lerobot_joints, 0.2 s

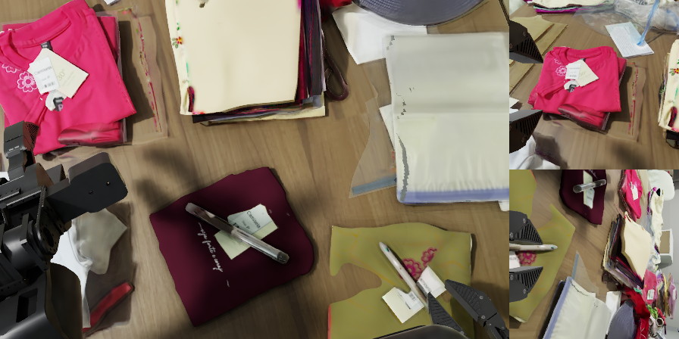R joints 107 -23 -5 -137 0 -38 -6, 94 -217 73, 85 28 -46, 31 -95 0, 28. L joints -31 64 -44 -148 -72 75 -97, 429 270 165, 66 10 -74, -74 -11 -67, 59. Camera 190 39 860, 20 -5 -98, -27 -96 0
{"right_j1.pos": 107.1, "right_j2.pos": -23.3, "right_j3.pos": -4.5, "right_j4.pos": -136.8, "right_j5.pos": 0.1, "right_j6.pos": -37.6, "right_j7.pos": -6.4, "right_grip.pos": 26, "left_j1.pos": -30.6, "left_j2.pos": 64.2, "left_j3.pos": -44.4, "left_j4.pos": -148.0, "left_j5.pos": -72.0, "left_j6.pos": 74.5, "left_j7.pos": -96.7, "left_grip.pos": 55}

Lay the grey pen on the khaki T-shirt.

{"right_j1.pos": 105.6, "right_j2.pos": -24.4, "right_j3.pos": -6.6, "right_j4.pos": -138.1, "right_j5.pos": -2.9, "right_j6.pos": -39.7, "right_j7.pos": -6.2, "right_grip.pos": 37, "left_j1.pos": -30.6, "left_j2.pos": 64.2, "left_j3.pos": -44.4, "left_j4.pos": -148.0, "left_j5.pos": -72.0, "left_j6.pos": 74.5, "left_j7.pos": -96.7, "left_grip.pos": 56}
